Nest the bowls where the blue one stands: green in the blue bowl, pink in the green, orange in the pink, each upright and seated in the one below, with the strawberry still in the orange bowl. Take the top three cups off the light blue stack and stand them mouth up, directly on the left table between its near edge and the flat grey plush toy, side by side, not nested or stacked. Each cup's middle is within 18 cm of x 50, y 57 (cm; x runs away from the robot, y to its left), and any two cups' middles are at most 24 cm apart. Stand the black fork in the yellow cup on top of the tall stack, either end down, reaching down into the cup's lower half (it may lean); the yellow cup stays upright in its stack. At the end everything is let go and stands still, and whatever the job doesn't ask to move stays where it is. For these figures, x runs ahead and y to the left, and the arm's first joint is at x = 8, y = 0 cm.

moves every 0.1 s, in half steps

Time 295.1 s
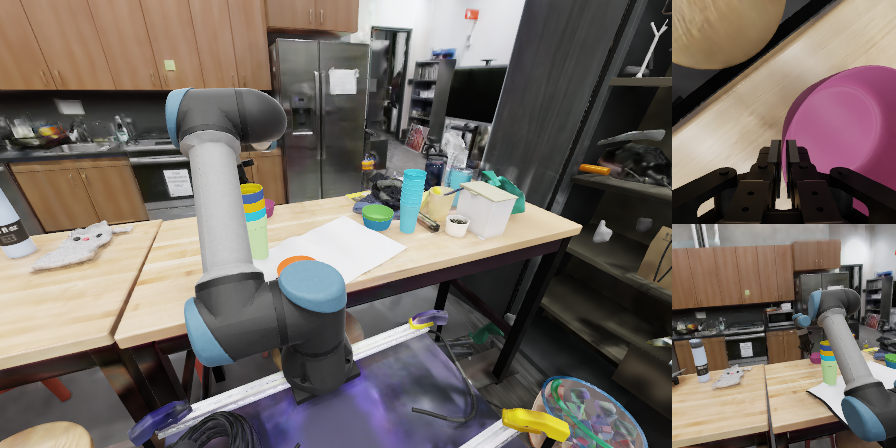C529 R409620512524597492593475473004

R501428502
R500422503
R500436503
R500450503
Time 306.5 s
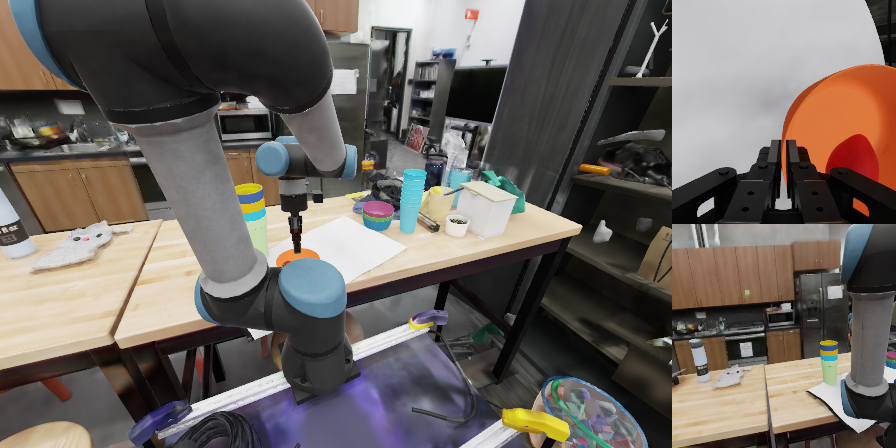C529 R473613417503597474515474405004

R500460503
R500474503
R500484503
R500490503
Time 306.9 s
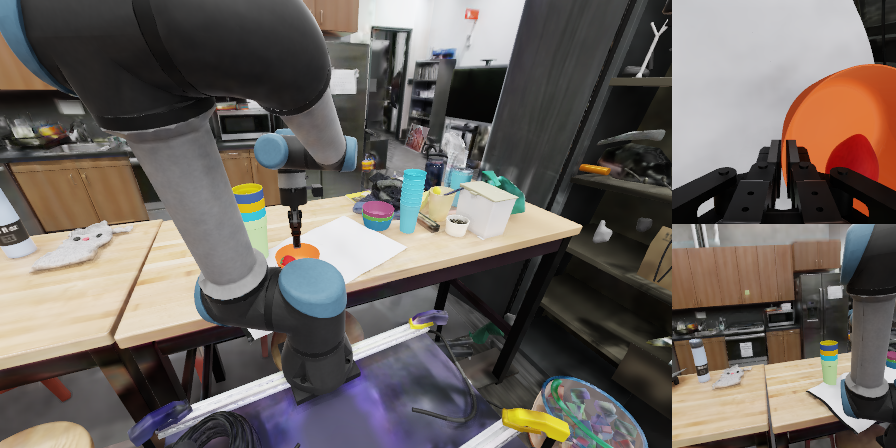C529 R473609417503597475515474405004

R500496503
hold
hold
R500504500
R500504500
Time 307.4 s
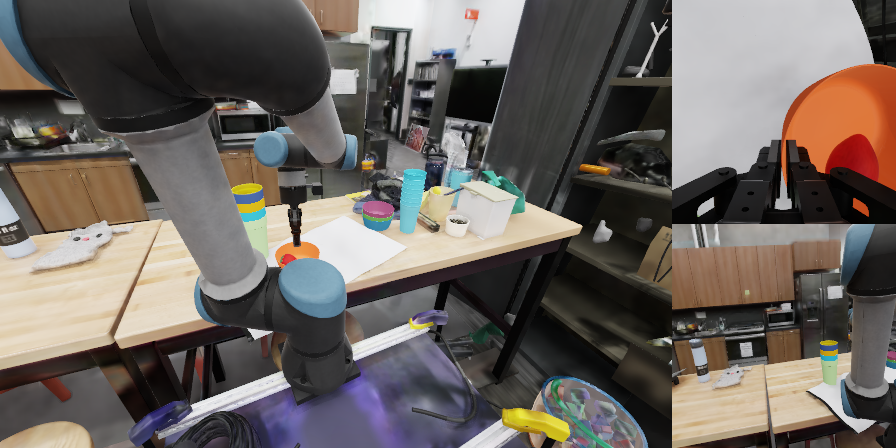C529 R473608417503597475515475404004

R500504500
R500504500
R499504498
R500504497
R500502497
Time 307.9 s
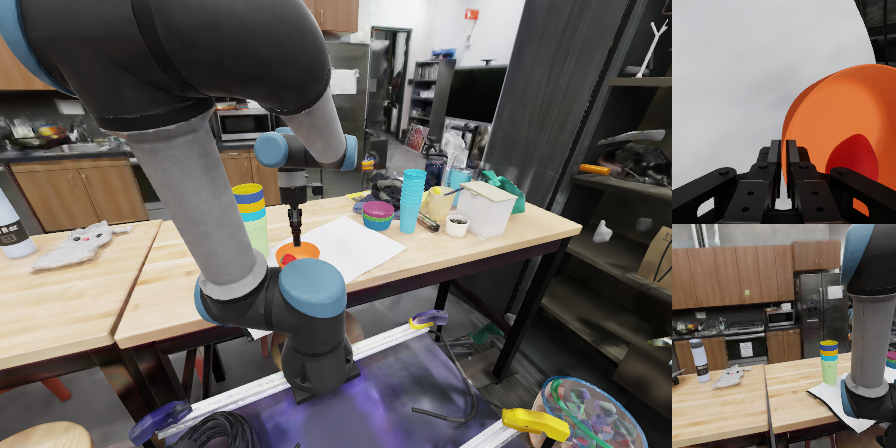C529 R473609418503597475515475404004

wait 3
R511496514500494500496
R522492531500490500496
R542482561500480500496
R560474587502474499496
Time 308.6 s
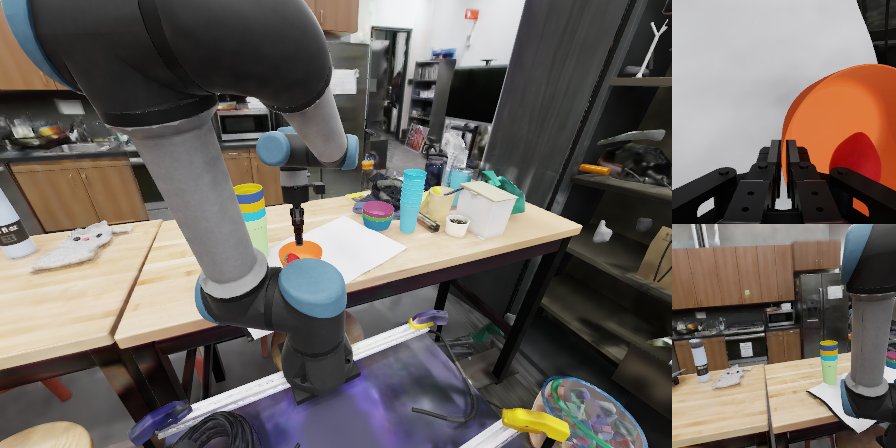C529 R475608420504597475519474405004

R586462623502464499496
R605454651502456499496
R621448675502450499496
R629444686502446499496
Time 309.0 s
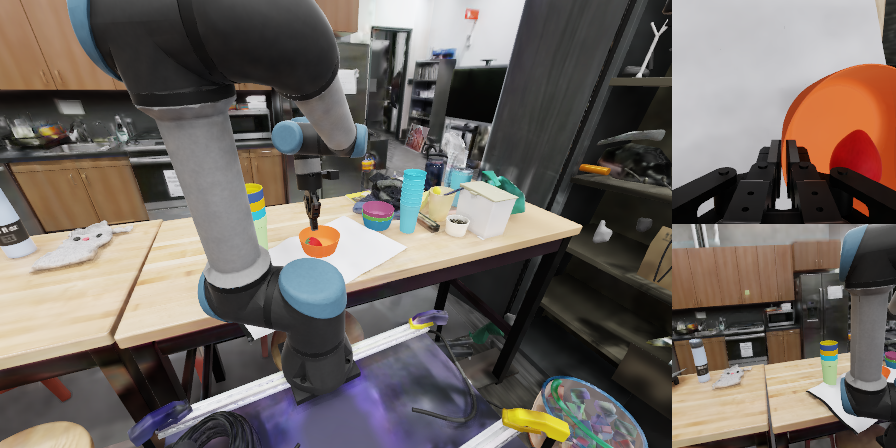C529 R486604436508597476534475410004

R634444692502444499496
R637442695502442499496
R638444694502442499496
R637444692500442500496
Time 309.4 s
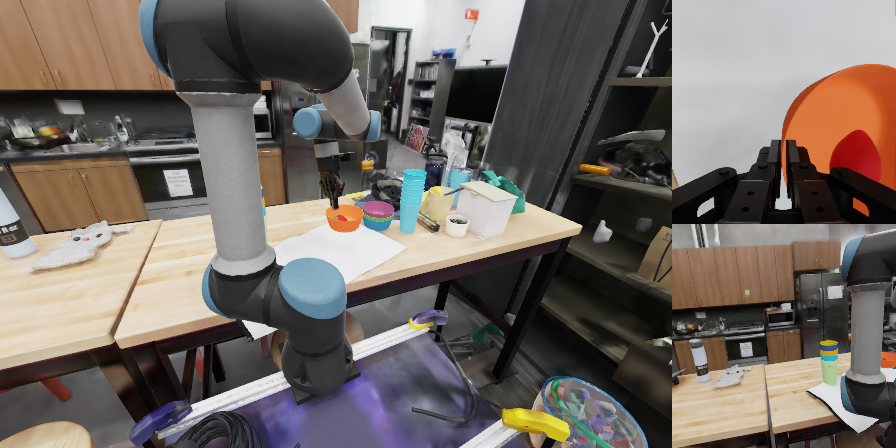C529 R502597459514597479555475420004

R635452689500444500496
R631460685500446500496
R621482665502450499496
R610502648502456499496
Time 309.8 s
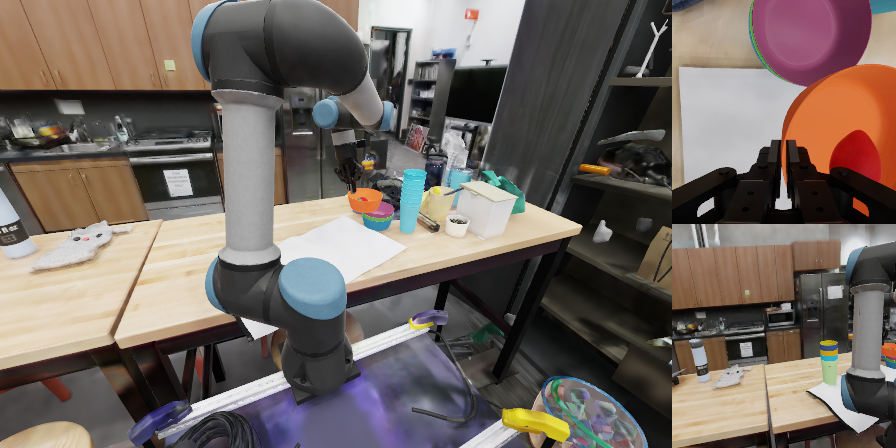C529 R517593481518597483571475435004

R589532618502464499496
R575554593502472499496
R555570564502482499496
R538580542502488499496
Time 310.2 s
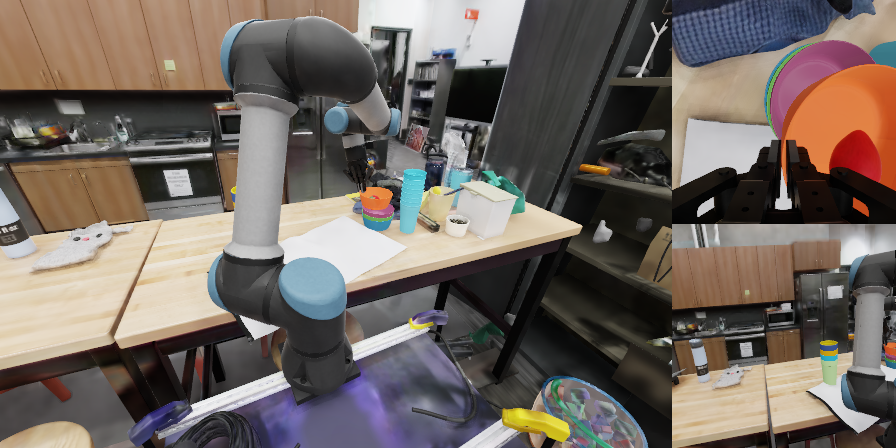C529 R526599493520597485579475444004

R524574524502494499496
R515566513
R509550505
R507536502
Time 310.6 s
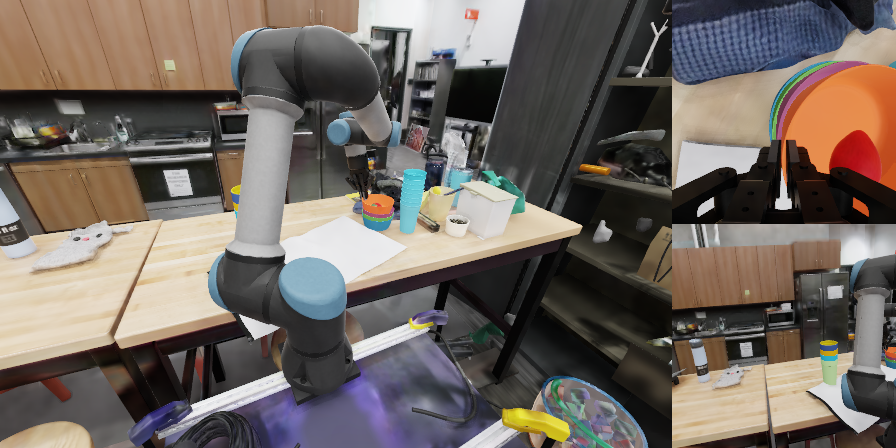C529 R529607495520597486580475446004

R504522502
R503512500
R503506500
R503504500
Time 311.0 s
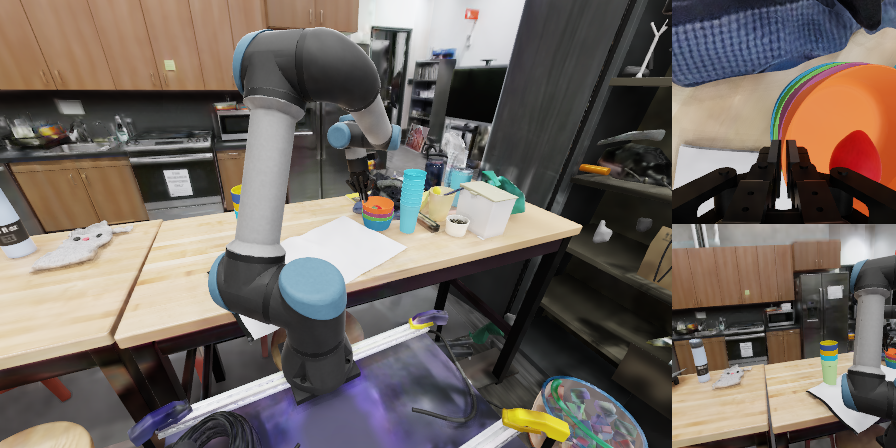C529 R529609495521597486580475446004

hold
hold
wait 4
R500500500500500500524
R498500501500500500524
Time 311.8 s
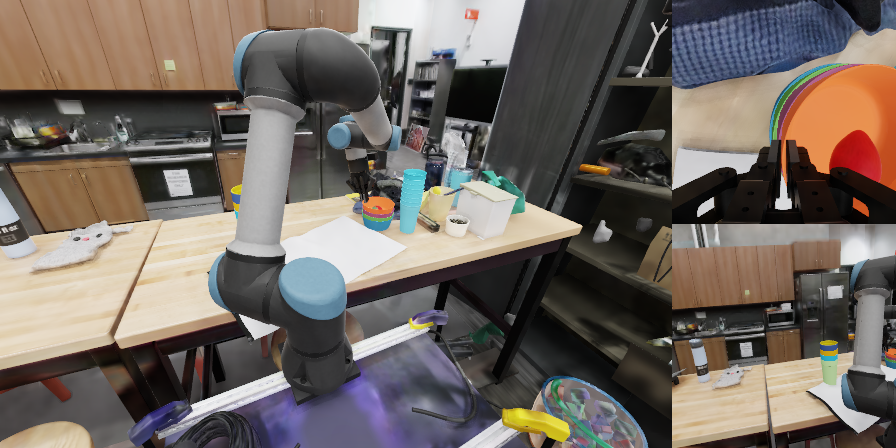C529 R529609495521597486580475446004

R498500501500500500524
R500500500500500500524
R495482504500500500520
R492462506500500500505
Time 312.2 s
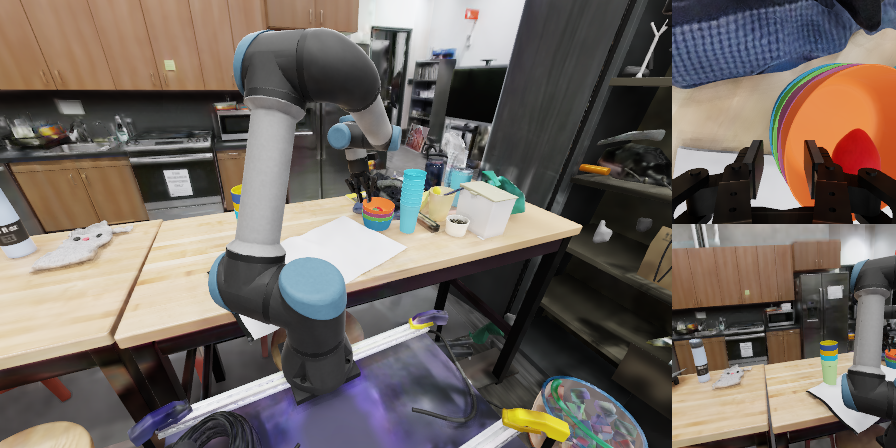C529 R529609495521597486580475446028

R492426506500498500500
R495392506501496502500
R508350501502492503508
R522318496505486506507
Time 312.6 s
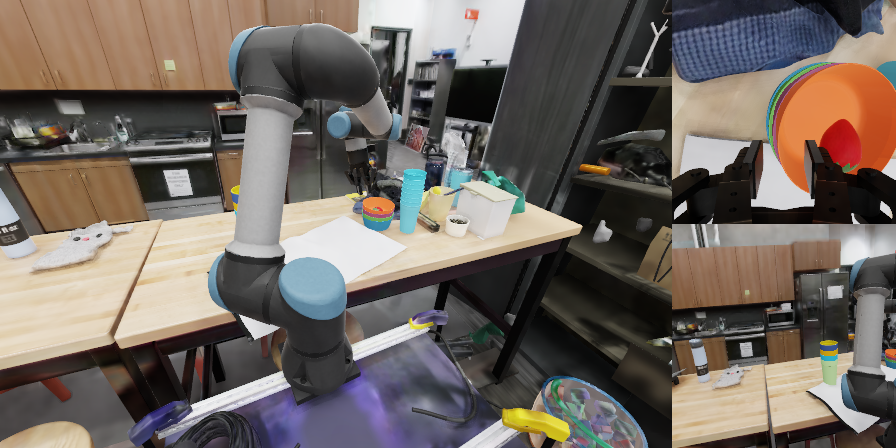C529 R529599495520597486581475447028

R554308481507480509518
R581304467509472515518
R616322450512464519530
R640340436513458523525
